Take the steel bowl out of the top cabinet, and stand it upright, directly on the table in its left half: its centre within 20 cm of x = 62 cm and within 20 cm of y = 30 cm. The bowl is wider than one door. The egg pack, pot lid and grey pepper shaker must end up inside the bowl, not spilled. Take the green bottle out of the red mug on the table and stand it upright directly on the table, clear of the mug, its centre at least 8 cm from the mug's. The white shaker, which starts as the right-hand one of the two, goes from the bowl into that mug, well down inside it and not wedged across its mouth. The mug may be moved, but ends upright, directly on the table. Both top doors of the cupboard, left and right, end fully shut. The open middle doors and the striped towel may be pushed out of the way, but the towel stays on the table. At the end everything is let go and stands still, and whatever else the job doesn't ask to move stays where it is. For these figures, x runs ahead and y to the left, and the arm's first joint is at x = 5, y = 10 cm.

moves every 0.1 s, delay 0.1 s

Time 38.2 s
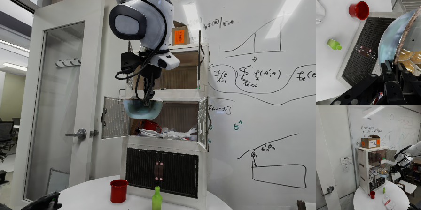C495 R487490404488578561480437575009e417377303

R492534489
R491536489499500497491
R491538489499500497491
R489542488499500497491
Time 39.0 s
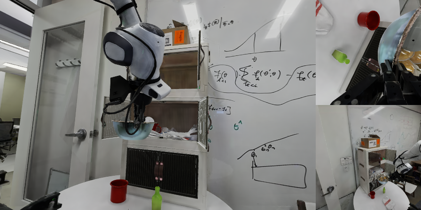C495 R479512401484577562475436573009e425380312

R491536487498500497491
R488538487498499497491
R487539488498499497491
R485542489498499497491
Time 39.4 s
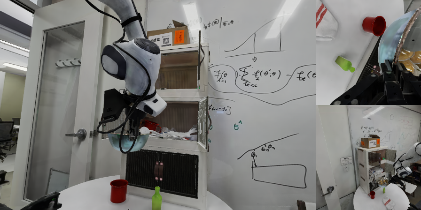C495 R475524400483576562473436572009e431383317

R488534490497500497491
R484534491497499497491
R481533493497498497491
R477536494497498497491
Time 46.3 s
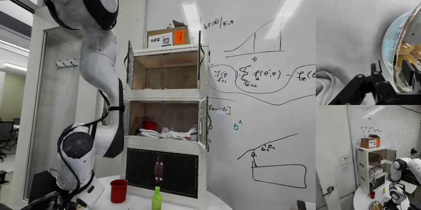C495 R428588393472581552461441570037e442423356

R509468528488526517500
R509472530488528517500
R510475531488529516500
R508478529489531514500
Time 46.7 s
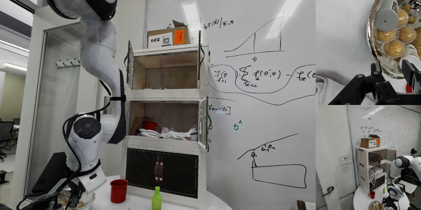C495 R430581399473583548489448585037e441417353

R505480526489532512500
R502482524490534510500
R500482523490535509500
R499483522491534508500
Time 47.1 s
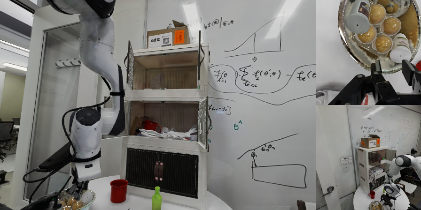C495 R430577404479587545522459589037e440415353

R498483523491533508500
R499484521493527506500
R501486519495522505500
R504488515498514503500
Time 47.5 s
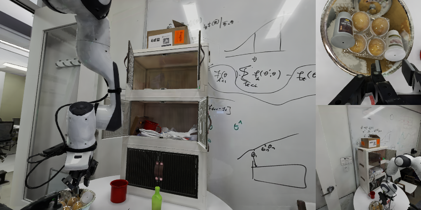C495 R428574408486590541549470582037e436414354

R506491511499509501500e489495501
R508493509500506501500e492495500
R509493508501505500500
R508492508501503500500
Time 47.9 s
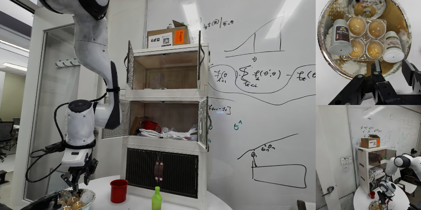C495 R427574409487591540556474579037e434414355

R508492508502502500500
R507492508
R505494505
R502497503
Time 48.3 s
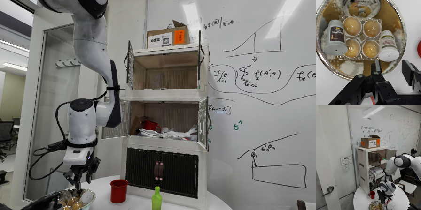C495 R429572411488591541558473577037e433413355

hold
R498502499
R498502498
R499502498
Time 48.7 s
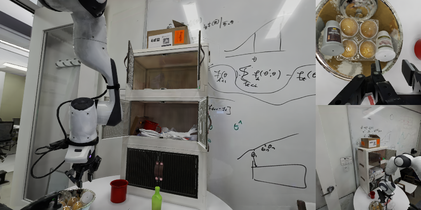C495 R429571412489590541558472577037e433413355

R499502498
R499502498
R499502499
R499502500
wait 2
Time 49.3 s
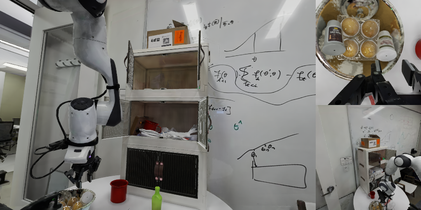C495 R429571411488590541557473577037e433413355

hold
hold
R500506502500501500519
R500511505499502499519
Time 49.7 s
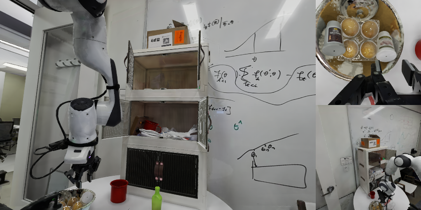C495 R429571411488590541558472577037e433413355

R500522511499503499516
R499532518498504499507
R498537523498504499500e479535528
R498540523498504499500e477538528
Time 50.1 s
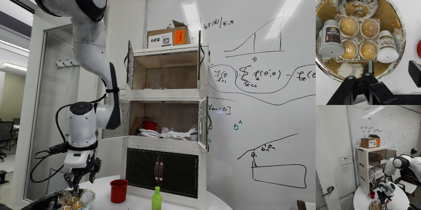C495 R429576413489590541559472576056e431416358

R498536521499503499500
R497531518
R500523514
R503517511
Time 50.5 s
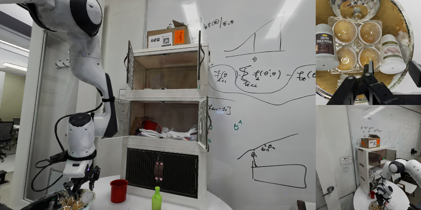C495 R427585417490591541560473575056e426424364

R505510509e492512507
R504506508e492508505
R502504507
R500502506
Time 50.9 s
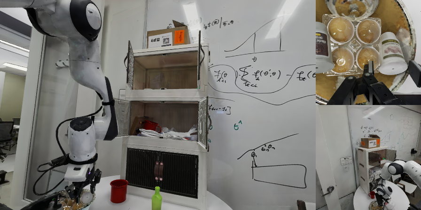C495 R428588418491591541561472575056e425427365

R500502505
R501503504
R501503503
R501503502
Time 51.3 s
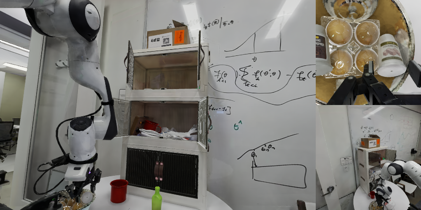C495 R428588419491591541561472574056e423427365

R500502501
hold
hold
hold
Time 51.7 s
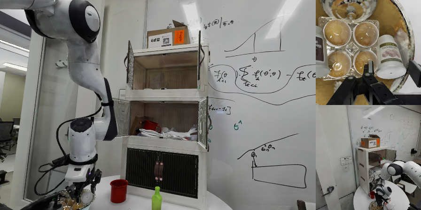C495 R428589420491590542561472574056e423428366

R501499498
R500499498
hold
hold
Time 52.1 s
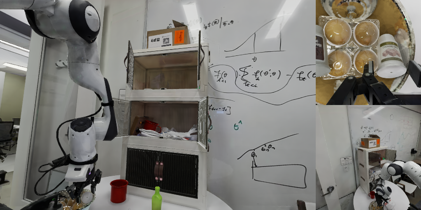C495 R428589420491591541561472574056e423428366

hold
hold
hold
R500499500500500500460
R500499500500500500460
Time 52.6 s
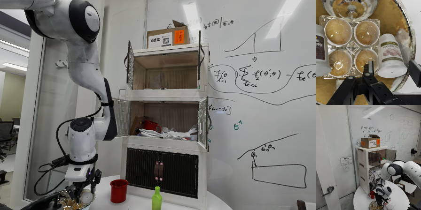C495 R428589420491591541561472575055e423428366

R500499500500500500460
R500499500500500500460
R500499500500500500460
R500499500500500500460e493498501
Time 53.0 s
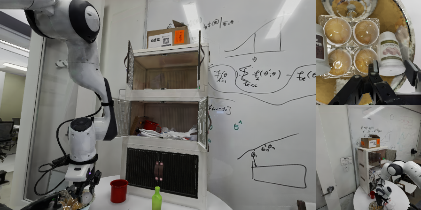C495 R428589420491591541561472575044e423428366

R500495500e492494500
R500490499
R500475496
R501460493
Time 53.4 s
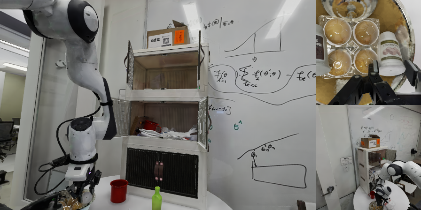C495 R428588420492591540561473574044e422427366

R504446485500495499490
R505437479500490499490
R507443470500481498490
R510451464500475498490e519450462
